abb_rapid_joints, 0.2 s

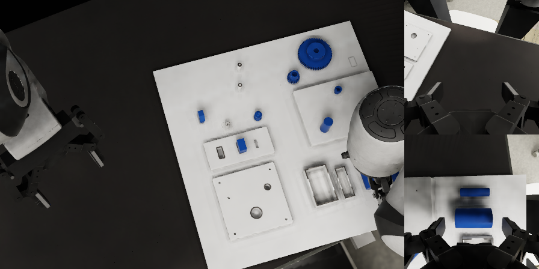R joints -17 -1 -2 -171 -54 166 89, 277 -327 46, -3 -20 -98, -98 18 0, 85. L joints -8 9 -4 -124 -11 108 114, 423 119 187, -45 -11 -89, -26 97 1, 85. Camera 168 33 1017, 28 -13 -95, -42 -91 0
T_ROB_R: MoveAbsJ [-17.4,-1.3,-2.1,-171.0,-54.3,165.9,89.0], vmax, fine, tool0;
T_ROB_R: g_MoveTo 84.9;
T_ROB_L: MoveAbsJ [-7.6,8.7,-3.8,-124.2,-11.4,107.5,114.4], vmax, fine, tool0;
T_ROB_L: g_MoveTo 84.9;

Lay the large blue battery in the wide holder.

T_ROB_R: g_MoveTo 84.8;
T_ROB_L: MoveAbsJ [-7.6,8.6,-3.5,-124.0,-12.0,106.4,114.7], vmax, fine, tool0;
T_ROB_L: g_MoveTo 85.0;
